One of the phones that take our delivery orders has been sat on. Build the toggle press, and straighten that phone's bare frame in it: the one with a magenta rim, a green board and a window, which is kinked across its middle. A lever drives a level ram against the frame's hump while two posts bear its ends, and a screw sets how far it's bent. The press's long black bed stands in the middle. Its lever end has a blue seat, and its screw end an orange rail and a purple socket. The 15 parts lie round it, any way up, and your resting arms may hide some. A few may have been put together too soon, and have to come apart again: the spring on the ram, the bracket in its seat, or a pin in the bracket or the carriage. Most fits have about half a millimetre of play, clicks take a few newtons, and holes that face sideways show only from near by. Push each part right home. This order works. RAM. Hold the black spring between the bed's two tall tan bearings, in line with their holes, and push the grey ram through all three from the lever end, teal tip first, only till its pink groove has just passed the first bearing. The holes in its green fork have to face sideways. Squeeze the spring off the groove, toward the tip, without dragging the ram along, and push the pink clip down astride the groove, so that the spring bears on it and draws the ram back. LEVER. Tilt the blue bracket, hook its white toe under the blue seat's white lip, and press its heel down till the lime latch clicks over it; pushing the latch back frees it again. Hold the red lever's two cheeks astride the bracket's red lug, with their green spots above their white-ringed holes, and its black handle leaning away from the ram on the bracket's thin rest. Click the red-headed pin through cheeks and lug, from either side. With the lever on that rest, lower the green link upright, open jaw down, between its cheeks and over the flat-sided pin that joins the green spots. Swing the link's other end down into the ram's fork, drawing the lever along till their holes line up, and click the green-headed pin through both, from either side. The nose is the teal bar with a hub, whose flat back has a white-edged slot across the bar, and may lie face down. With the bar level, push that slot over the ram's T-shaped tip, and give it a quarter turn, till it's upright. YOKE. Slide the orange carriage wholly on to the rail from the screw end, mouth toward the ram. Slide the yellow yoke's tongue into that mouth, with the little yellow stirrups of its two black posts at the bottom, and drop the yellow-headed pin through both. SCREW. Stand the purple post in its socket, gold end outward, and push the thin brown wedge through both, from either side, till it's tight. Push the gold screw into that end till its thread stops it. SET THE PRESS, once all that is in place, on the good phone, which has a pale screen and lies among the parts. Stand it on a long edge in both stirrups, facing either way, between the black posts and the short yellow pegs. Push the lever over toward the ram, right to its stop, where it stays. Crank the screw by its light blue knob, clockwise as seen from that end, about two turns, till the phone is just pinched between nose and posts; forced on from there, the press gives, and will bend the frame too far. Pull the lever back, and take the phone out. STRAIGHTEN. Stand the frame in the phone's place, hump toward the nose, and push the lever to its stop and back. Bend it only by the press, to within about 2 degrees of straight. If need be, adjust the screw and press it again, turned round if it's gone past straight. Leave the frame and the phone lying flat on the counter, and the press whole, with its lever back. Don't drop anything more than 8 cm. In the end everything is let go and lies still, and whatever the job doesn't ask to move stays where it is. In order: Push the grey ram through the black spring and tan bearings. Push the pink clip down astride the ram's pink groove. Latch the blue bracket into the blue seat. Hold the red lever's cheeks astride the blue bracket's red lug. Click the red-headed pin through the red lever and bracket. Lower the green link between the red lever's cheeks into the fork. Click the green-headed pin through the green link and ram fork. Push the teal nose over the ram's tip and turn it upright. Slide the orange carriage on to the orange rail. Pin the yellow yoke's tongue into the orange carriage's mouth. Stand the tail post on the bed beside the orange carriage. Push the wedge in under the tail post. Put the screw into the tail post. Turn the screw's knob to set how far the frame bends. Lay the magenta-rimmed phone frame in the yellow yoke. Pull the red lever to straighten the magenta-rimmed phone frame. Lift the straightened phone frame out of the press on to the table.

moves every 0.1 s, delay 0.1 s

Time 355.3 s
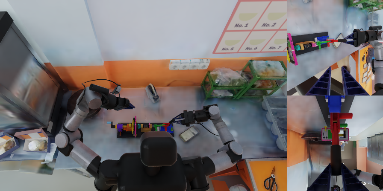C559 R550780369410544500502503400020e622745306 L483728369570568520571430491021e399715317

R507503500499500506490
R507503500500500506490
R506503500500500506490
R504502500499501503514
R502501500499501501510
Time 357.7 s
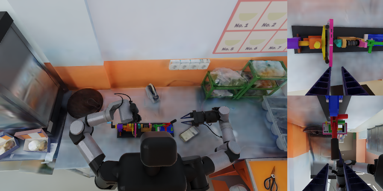C559 R565778369406534499502502400030e621746308 L483773363515597520599484504021e413717330

Re502494501 L502537490505503512500
Re502493500 L501525495504502508500e513499507
L501517495503502505500e508494504
L500506499502501502500
L501502498
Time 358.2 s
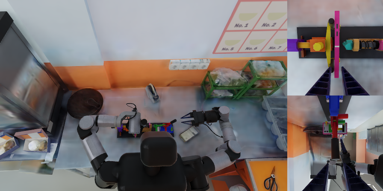C559 R565778369406534499502503400030e621745309 L483791359497595529600503501021e421720335

hold
hold
hold
hold
hold
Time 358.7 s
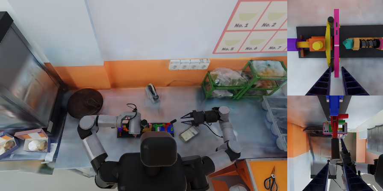C559 R565778369406534500502503400030e621744309 L483791359497596529600503501021e421720335

hold
L500509503
L499518506
L498522504
L498519503
L499515502
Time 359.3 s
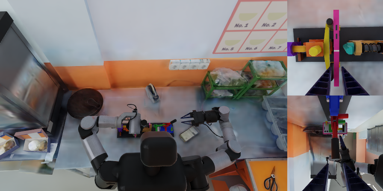C559 R565778369406534500502503400030e621744309 L483796361497595530600503501021e421722335

L499512502
L500509501
L500507501
L500505500500499500479
L499503499500499500479
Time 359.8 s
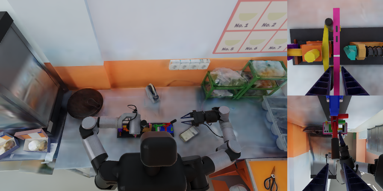C559 R565778369406534500501503400030e621744309 L483801362497595530600503501015e422725336

L499502499500500501490e501496501
L499502499500500501490e501496501
L499501499500500500490
L499501499
L499501499
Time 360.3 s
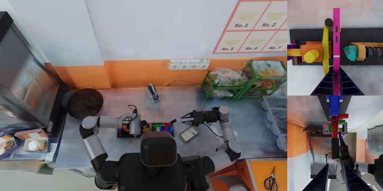C559 R565778369406534500501503400030e621744309 L483801362497595530600503501010e422724336

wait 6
R494497498502497498500 L499497499
R487493496504494497500 L500493499
R478489495508490495500 L500485500
R472489494510488494500 L501478502
R461486495514485493540 L503469502
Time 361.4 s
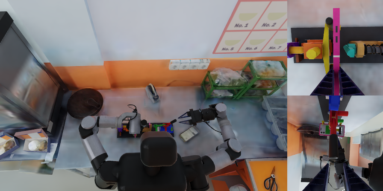C559 R560775368408539494510509401030e621742310 L483799362497596529600503501010e422723336

R454487496516483491540 L504463502
R446487500520481492540 L503459504
R442489503523481492525 L503458505501500498490
R439493505525482493513 L500473508501501492490
R440495507526483494500 L498489511501502487490e470497481
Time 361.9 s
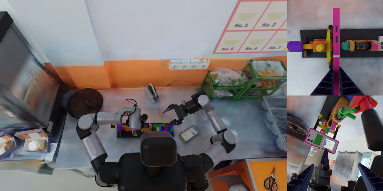C559 R533769369421559484544538419086e613739323 L484780362500596529600500501010e420714334

R440500510527484495500 L495498508499502484490e465504476
R441502513528485496500 L495498509499503483490
R444506514529486497500 L494498511500503482490
R446508516530487498500 L494497512500502480490
R457510513525490499500 L492497514499502477490
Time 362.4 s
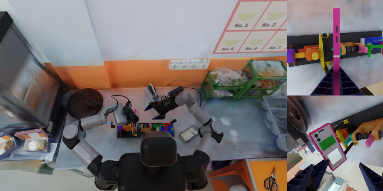C559 R503771377430571499566565462088e598738337 L482779367530592526595471495010e404717322

R466510511520492500500 L491497516499503475490
R478508509514495501500e487511503 L490497517499501477490
R484506506510496501500e490510501 L490497516499500479490
R492503504505498501500 L493497513499501484490
R497501500 L493498511499500489490
